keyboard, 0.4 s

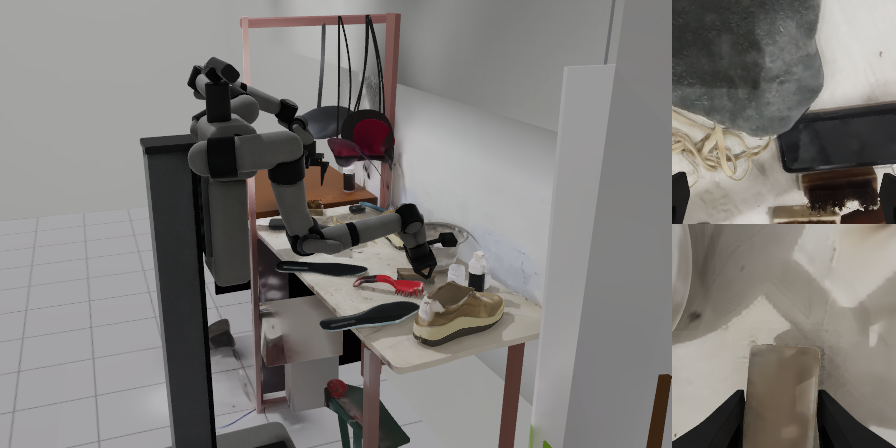R 257 797 1785, 28 86 42, 26 35 -90, 33. L -93 637 2159, 0 100 0, -99 0 13, 89. Camera 837, 0 34 94, 100 0 0

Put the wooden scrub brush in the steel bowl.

R> d31 r31 s7 x33
